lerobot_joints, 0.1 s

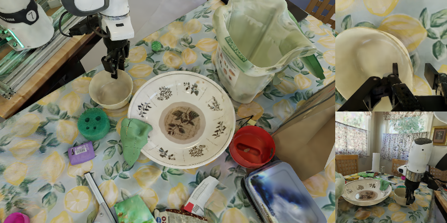R joints -11 10 12 -155 -60 158 51, 370 6 55, 5 -29 -96, -12 95 -29, 44. Camera 748 -330 702, -21 39 -89, 88 48 0
{"j1.pos": -10.7, "j2.pos": 10.2, "j3.pos": 12.5, "j4.pos": -155.3, "j5.pos": -60.0, "j6.pos": 157.7, "j7.pos": 51.3, "grip.pos": 50}

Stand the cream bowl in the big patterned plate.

{"j1.pos": -10.6, "j2.pos": 12.5, "j3.pos": 11.8, "j4.pos": -153.4, "j5.pos": -61.7, "j6.pos": 157.6, "j7.pos": 52.6, "grip.pos": 51}
